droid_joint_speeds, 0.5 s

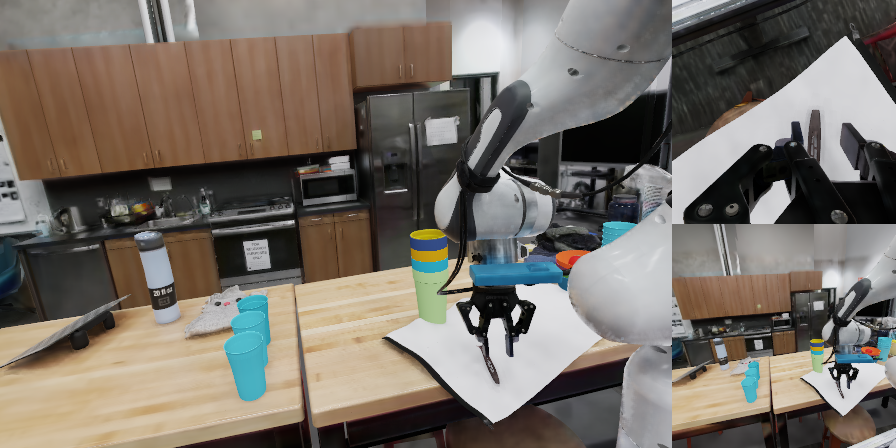R joints -14 -27 20 -170 21 131 11, 257 36 63, -22 10 -97, 39 92 0, 39. Camera -222 447 479, 94 -24 -24, -27 -96 -10

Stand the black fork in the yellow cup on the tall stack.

[0.01, 0.25, 0.02, -0.02, 0.01, 0.28, 0.01, 0.66]
